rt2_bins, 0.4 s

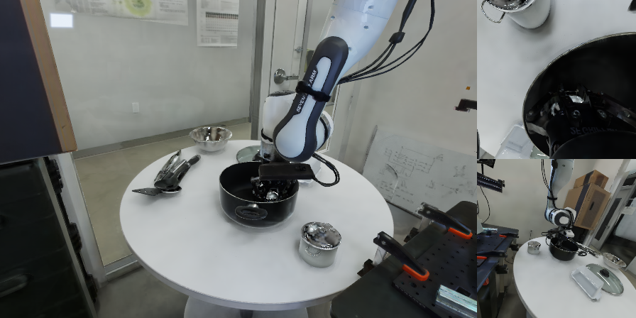R 525 106 37, 0 0 -100, 50 87 0, 34. Camera 36 571 519, 74 -51 -44, -56 -83 3

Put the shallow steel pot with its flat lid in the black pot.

0 129 128 127 128 128 128 241
